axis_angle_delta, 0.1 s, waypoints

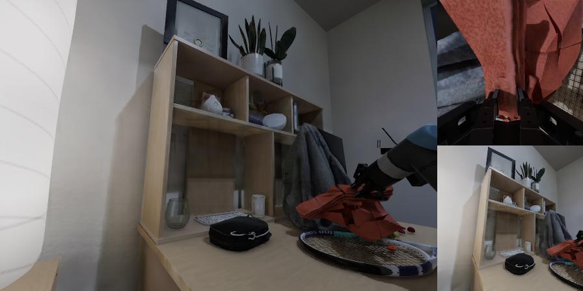R 573 -313 191, 53 -69 -50, -31 39 -87, 21. Camera 581 506 239, 60 -79 15, -80 -60 3

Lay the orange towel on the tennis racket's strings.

position: -1.4 2.0 -1.0; rotation: 0.50 0.75 0.44 0.9; gripper: 0.0
